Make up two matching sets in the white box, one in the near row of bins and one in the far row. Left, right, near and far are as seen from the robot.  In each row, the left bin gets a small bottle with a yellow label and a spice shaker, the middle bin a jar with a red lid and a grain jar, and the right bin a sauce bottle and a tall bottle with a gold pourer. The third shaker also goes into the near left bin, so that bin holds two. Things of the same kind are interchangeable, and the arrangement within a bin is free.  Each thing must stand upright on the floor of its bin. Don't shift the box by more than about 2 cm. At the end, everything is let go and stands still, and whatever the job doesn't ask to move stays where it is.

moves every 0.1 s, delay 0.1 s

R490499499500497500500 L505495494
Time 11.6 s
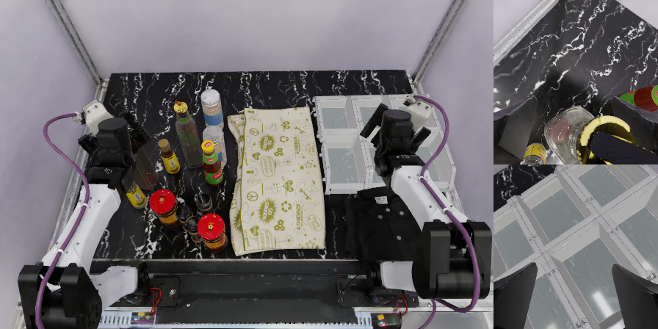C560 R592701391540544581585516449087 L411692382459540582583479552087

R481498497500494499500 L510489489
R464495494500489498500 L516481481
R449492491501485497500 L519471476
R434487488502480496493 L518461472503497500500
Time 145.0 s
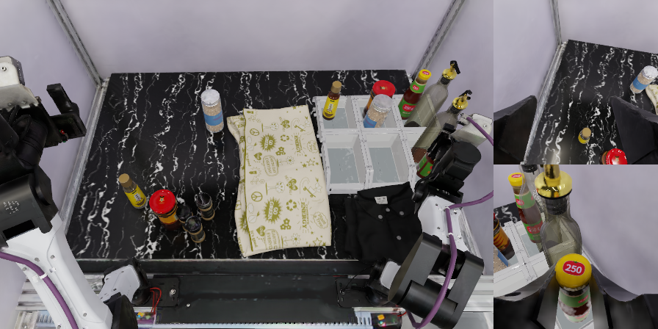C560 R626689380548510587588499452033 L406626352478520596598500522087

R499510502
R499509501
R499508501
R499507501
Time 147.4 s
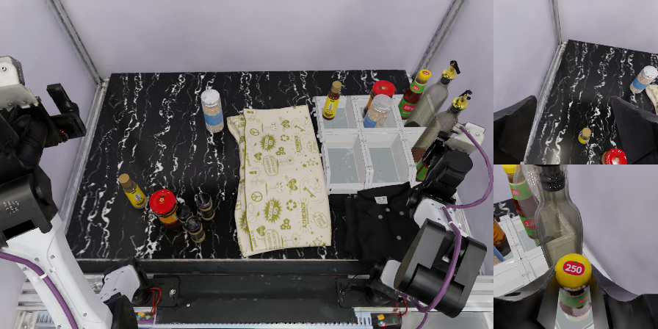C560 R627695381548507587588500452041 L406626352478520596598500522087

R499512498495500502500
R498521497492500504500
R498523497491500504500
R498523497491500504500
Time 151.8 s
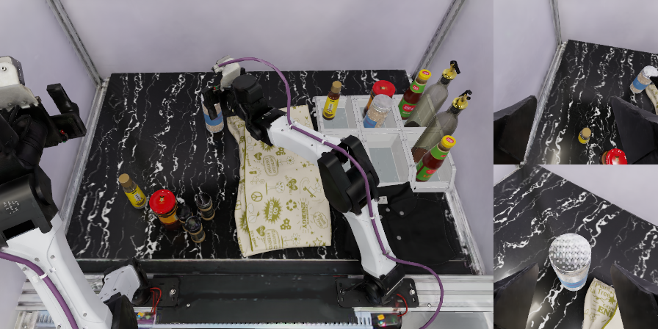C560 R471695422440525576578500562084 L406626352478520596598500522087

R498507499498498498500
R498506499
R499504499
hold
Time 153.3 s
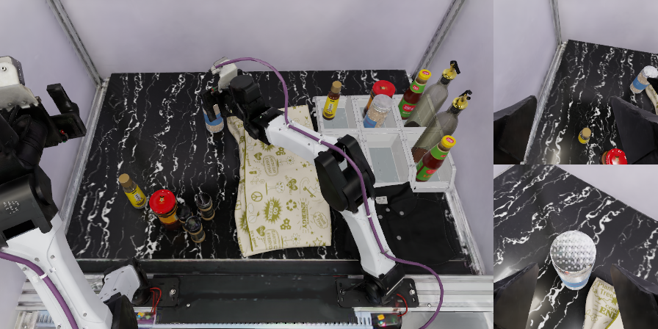C560 R470698423439527574577500564084 L406626352478520596598500522087

R484524516
R485518515
R488509512503500502500
R490502510504500503500
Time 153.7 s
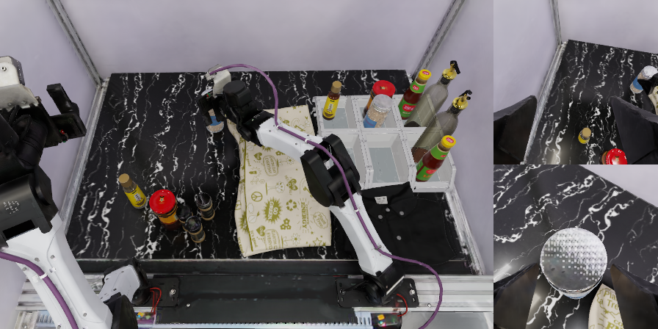C560 R465711428439531573577500564084 L406626352478520596598500522087

R493496506504500503500
R495492504503500503500
R496491503503500502492
R497490503503500502492
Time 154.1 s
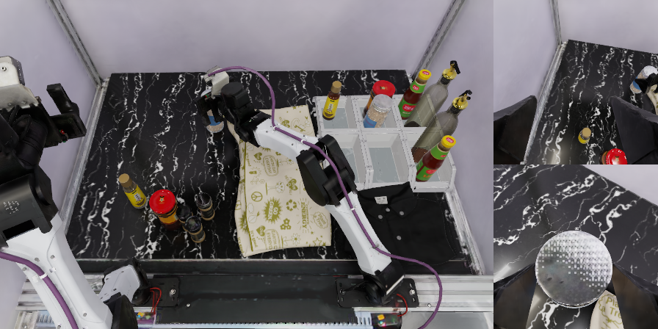C560 R464713429439530573577500564083 L406626352478520596598500522087

R497493502503500502489
R498497501502500501495
R498498501502500501492
R499499501501500501495
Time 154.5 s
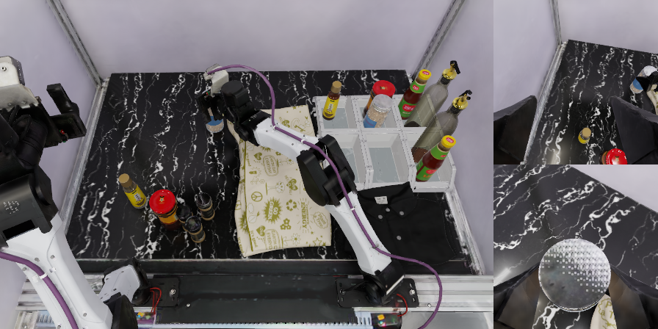C560 R463711430439528574577500564071 L406626352478520596598500522087

R499500501500500500460
R500501501500500500460
R500501500500500500460
R500501500499500500460
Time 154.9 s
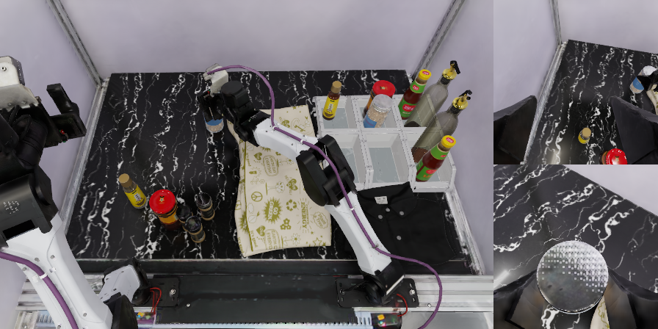C560 R463710430439527574577499564059 L406626352478520596598500522087

R500501500499500500460
R501489499501500501490
R503478497502500502490
R505461494
R507445491
R512434486501500501490
R516424481500500500490
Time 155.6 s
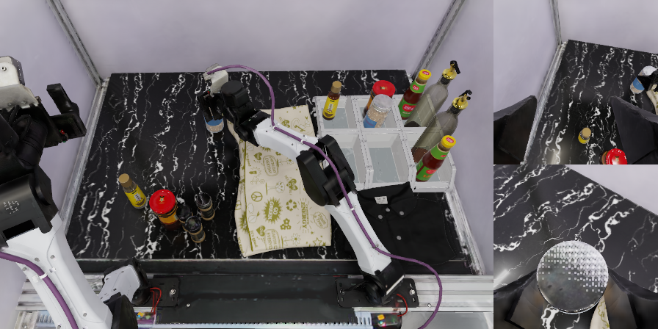C560 R463710429439528574577499564060 L406626352478520596598500522087

R514425484
R509426489505500505490
R505429495508500507490
R503435497509500508490
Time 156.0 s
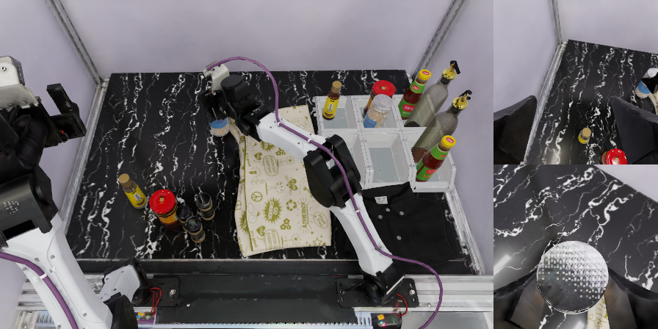C560 R467708426441537572577499564060 L406626352478520596598500522087

R502435498509500508490
R501433499510501509490
R501435499510501509490
R501439499509500508490
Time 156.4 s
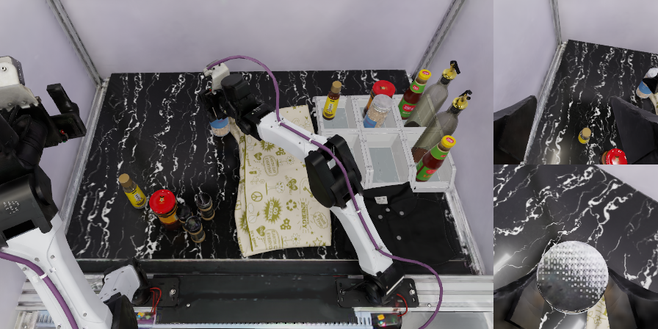C560 R467707425441538571577499564060 L406626352478520596598500522087

R500450500508500507490
R499468501506500505490
R499487502503500502490
R499504502
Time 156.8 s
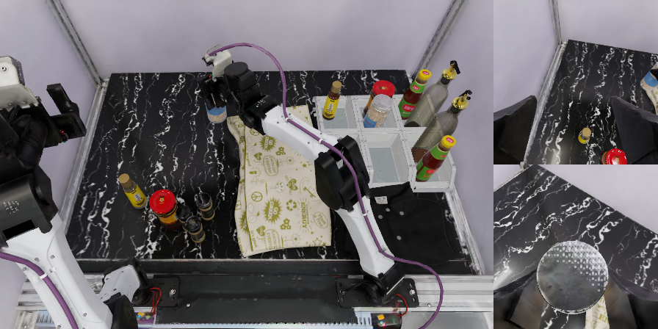C560 R467690425439528574577499564060 L406626352478520596598500522087

R500513501
R500513501
R500513501
R500513501
R500513501
R500512501
R500512501
R500512501
R500511501
R500511501
R500511501
R500509501
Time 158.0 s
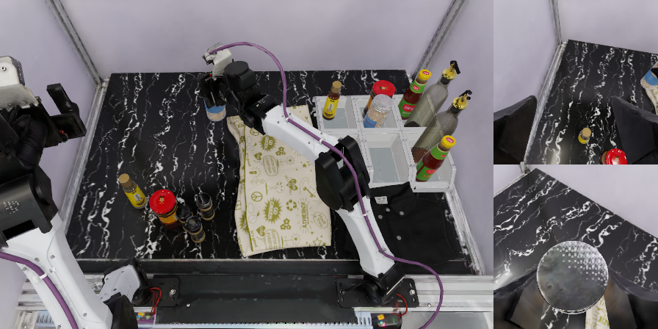C560 R467689425439526574577499564060 L406626352478520596598500522087

R500505500
hold
hold
R507497498500502500490
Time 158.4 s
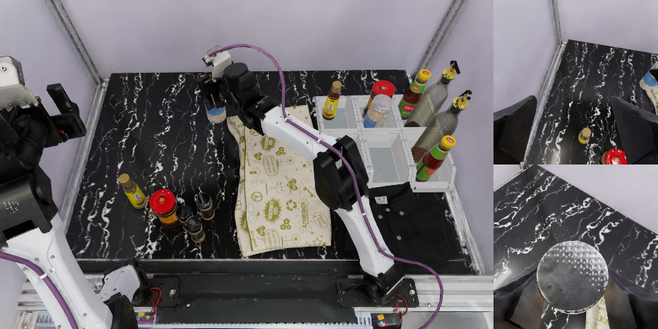C560 R467691425439527574577499564059 L406626352478520596598500522087

R513496497
R527493493500505500490
R540485490501508501490
R556464487504512503490
R569440491508516507490
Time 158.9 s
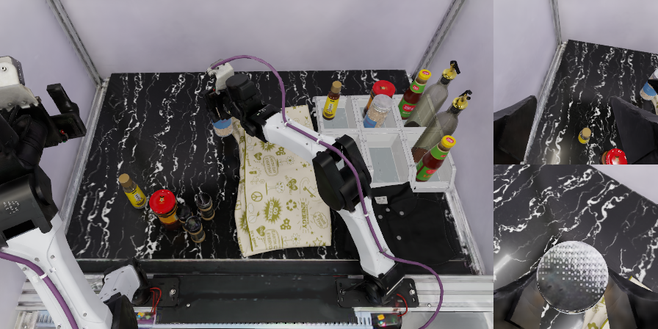C560 R472704420442538572577499563059 L406626352478520596598500522087

R579426494512519509490
R585430495512521508490
R586444493510521507490
R583459489507520505490
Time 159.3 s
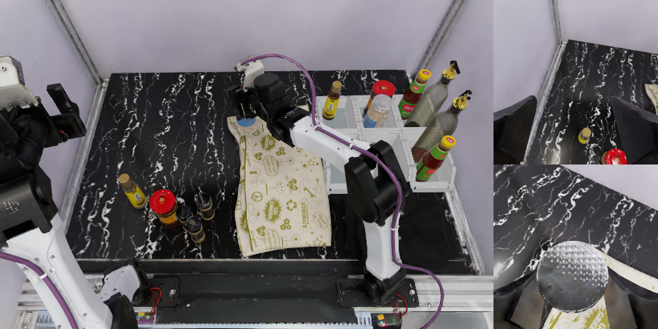C560 R493692417452534581585498552060 L406626352478520596598500522087

R582471487505520504490
R582476485504520503490
R583476485505520503490
R583475485505520503490
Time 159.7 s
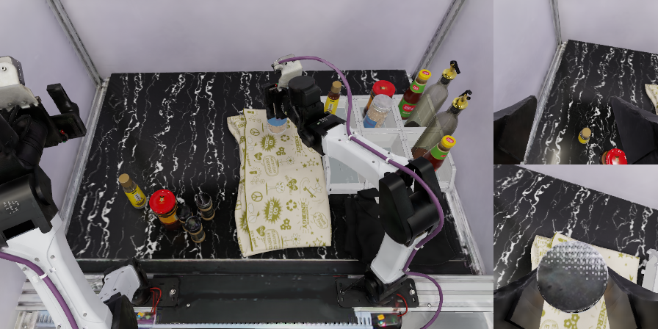C560 R517687412465532588593498537060 L406626352478520596598500522087

R584476484505520503490
R583478483505519502490
R583484481504519502490
R582489480502519501490
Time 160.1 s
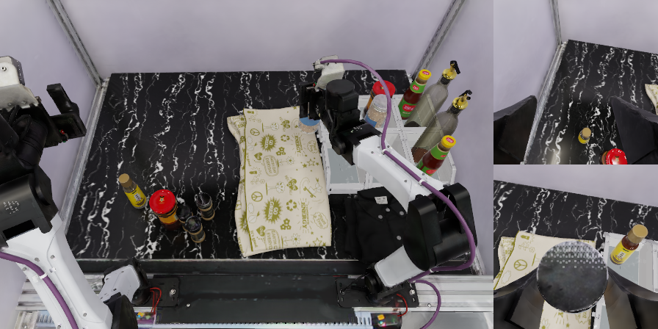C560 R541681408481528594598499521060 L406626352478520596598500522087

R581492479501518501490
R579494478500518500490
R578497477499517500490
R575499476499515500490
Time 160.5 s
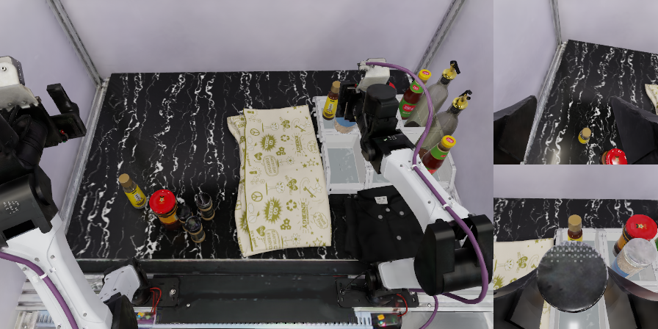C560 R567677404500525597600499500060 L406626352478520596598500522087

R569504477498513500490
R562509478498511500490
R548516482498508500490
R537521485498506500490
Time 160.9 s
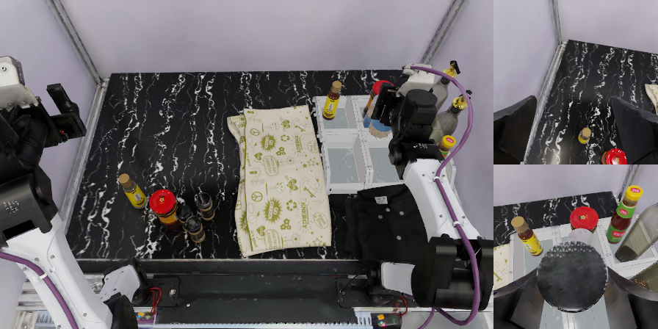C560 R588676399515525596599500484060 L406626352478520596598500522087

R521523490
R510518494
R503507498504499498490
R501498500505499498490
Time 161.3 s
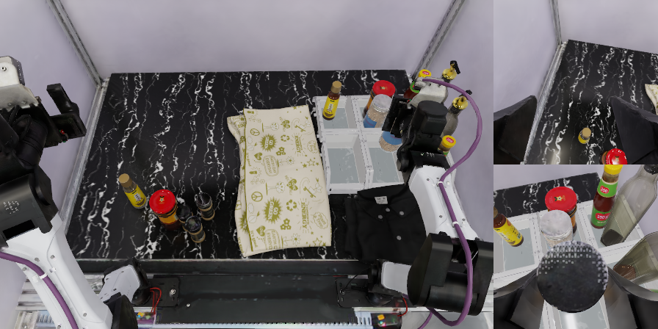C560 R597686395521531593598500478060 L406626352478520596598500522087

R503493501505500498490
R503491501505500498490
R503493500504500498490
R503495499503500499490
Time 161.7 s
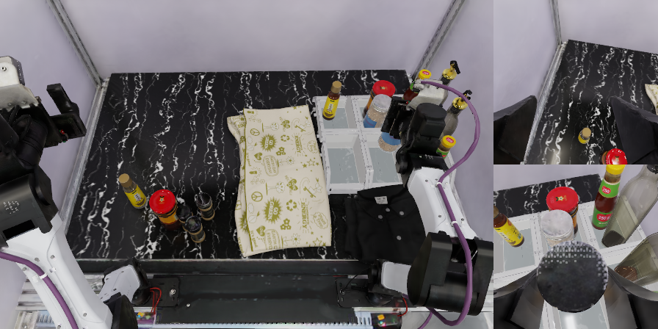C560 R597686395520530593598500479060 L406626352478520596598500522087

R503496499
R502497498
R501497499
R499497499
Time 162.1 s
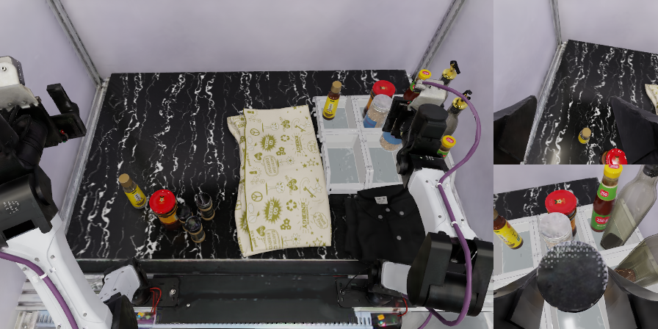C560 R598686395520528594598500479060 L406626352478520596598500522087

hold
hold
hold
hold
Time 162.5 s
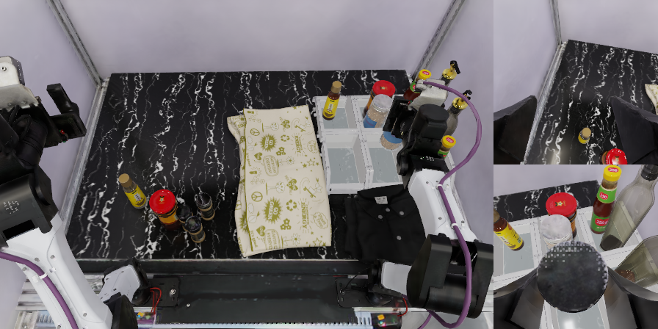C560 R598685395520526594598500479060 L406626352478520596598500522087

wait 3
R500504500
R499507500
R499515501
R499522501
R502529505
R505534509
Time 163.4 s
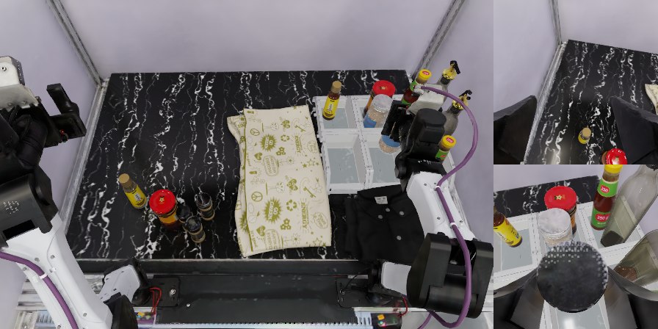C560 R598689394520527594598500479060 L406626352478520596598500522087

R506534513
R507532513
R508524512
R506512510503500499490
